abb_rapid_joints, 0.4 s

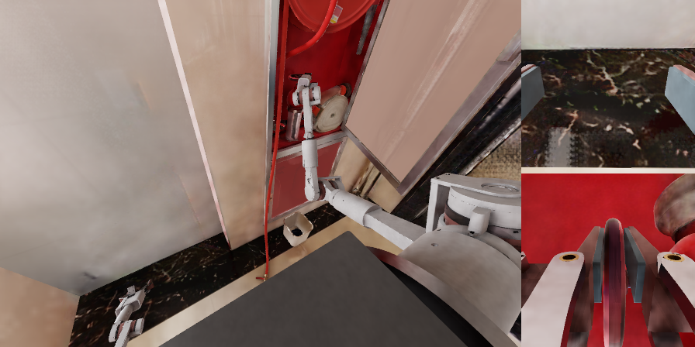R joints 154 -81 -78 -77 -43 55 110, 821 -681 1254, 67 -74 0, 0 0 -100, 14. L joints -92 -98 85 -50 29 5 -19, 641 405 416, 73 2 -68, 0 -100 -2, 78. Torso joints 490. Base. Head -29 41. Camera 102 -27 1452, 66 -35 -66, -47 -88 0
T_ROB_R: MoveAbsJ [154.0,-81.1,-77.7,-77.0,-43.4,55.0,109.7], vmax, fine, tool0;
T_ROB_R: g_MoveTo 13.9;
T_ROB_L: MoveAbsJ [-91.8,-97.6,84.6,-50.5,28.7,5.0,-18.8], vmax, fine, tool0;
T_ROB_L: g_MoveTo 78.2;
Set_torso [489.6];
Set_base [0.0,0.0,0.0];
Set_head [-28.6,41.2];

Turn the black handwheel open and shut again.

T_ROB_R: MoveAbsJ [159.0,-85.1,-81.7,-67.7,-62.1,60.2,123.7], vmax, fine, tool0;
T_ROB_R: g_MoveTo 0.0;
Set_base [0.0,0.0,-0.1];
Set_head [-28.5,41.3];
